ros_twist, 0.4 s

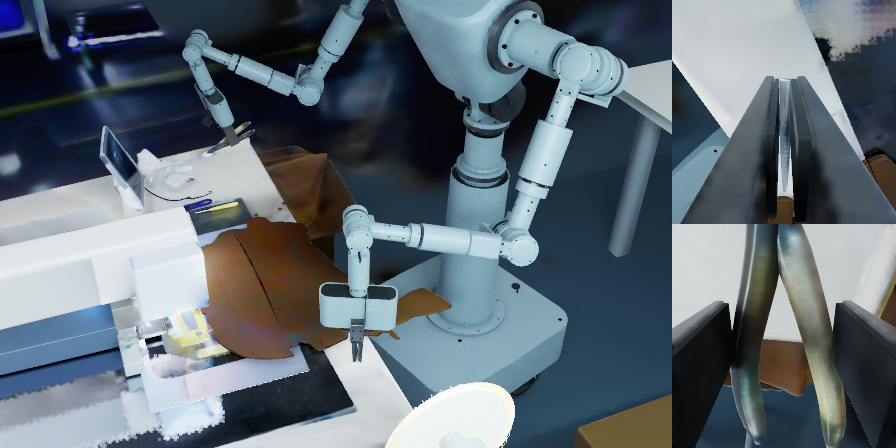R 389 -630 93, -30 4 -95, -16 -99 1, 48. L 655 315 87, 0 1 -100, 73 -68 -1, 4. Base. Head -15 53. Camera 1479 1307 1367, -49 -64 -59, -79 61 0

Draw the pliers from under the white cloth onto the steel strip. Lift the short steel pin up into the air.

right_twist: {linear: {x: -0.016, y: 0.005, z: 0.029}, angular: {x: -0.04, y: -0.20, z: 0.00}}
right_gripper: {position: 0.004}
left_twist: {linear: {x: -0.002, y: -0.012, z: 0.029}, angular: {x: 0.00, y: -0.01, z: 0.01}}
left_gripper: {position: 0.000}
cmd_vel: {linear: {x: 0.000, y: 0.000}, angular: {z: 0.000}}
head: {pan: 0.00, tilt: 0.00}
